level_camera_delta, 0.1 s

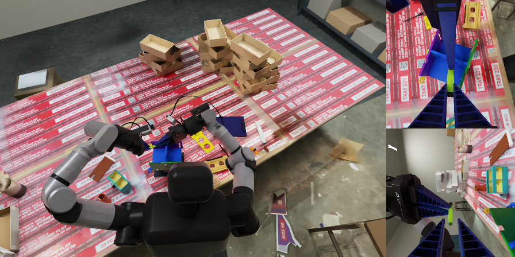R -198 940 528, -91 12 -40, 8 99 11, 24. L -235 934 512, 48 85 23, 39 4 -92, 12. Camera 1220, -2 83 55, 100 3 0

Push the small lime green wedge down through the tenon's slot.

R498500498500500500476 L500500500500500500488
